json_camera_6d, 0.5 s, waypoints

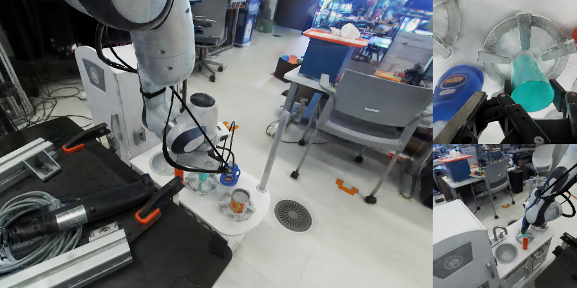R -48 95 847, -4 62 78, -96 -23 14, 49. Camera 675, 10 -78 -61
{"arm": {"position": [-0.048, 0.095, 0.847], "rotation": [-0.264, 0.748, -0.609, -0.964, -0.231, 0.135], "gripper": 0.049}}

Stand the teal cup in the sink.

{"arm": {"position": [-0.099, 0.021, 0.839], "rotation": [-0.266, 0.744, -0.613, -0.963, -0.234, 0.134], "gripper": 0.008}}
